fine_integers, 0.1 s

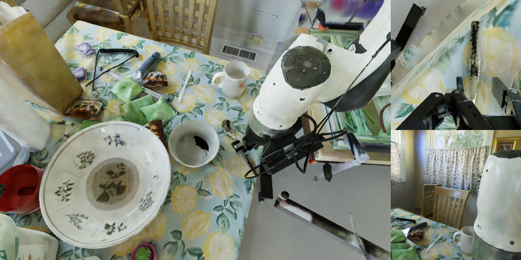R 351 298 51, 0 0 -100, 86 51 0, 42. Camera 498 535 621, 2 -45 -89, -100 -7 1
35143,29816,5091,-15474,-27340,14,4195

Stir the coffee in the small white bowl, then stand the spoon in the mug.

35161,30430,2084,-15458,-27259,35,4233
